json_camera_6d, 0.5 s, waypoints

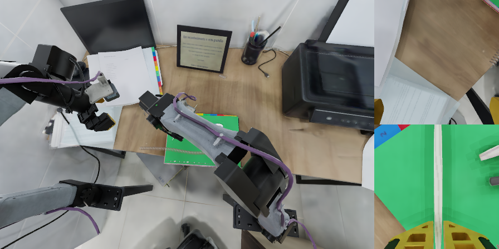R -36 25 613, 12 22 97, 84 50 -22, 4. L -273 -45 518, 29 18 94, 54 78 -31, 92. Camera 628, -5 -34 -94
{"right": {"position": [-0.036, 0.025, 0.613], "rotation": [0.533, -0.836, 0.129, 0.838, 0.501, -0.216], "gripper": 0.004}, "left": {"position": [-0.273, -0.045, 0.518], "rotation": [0.790, -0.600, -0.126, 0.542, 0.779, -0.314], "gripper": 0.092}}

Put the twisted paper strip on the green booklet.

{"right": {"position": [-0.032, 0.032, 0.632], "rotation": [0.541, -0.836, 0.097, 0.827, 0.507, -0.245], "gripper": 0.000}, "left": {"position": [-0.273, -0.046, 0.518], "rotation": [0.789, -0.601, -0.127, 0.543, 0.779, -0.314], "gripper": 0.093}}
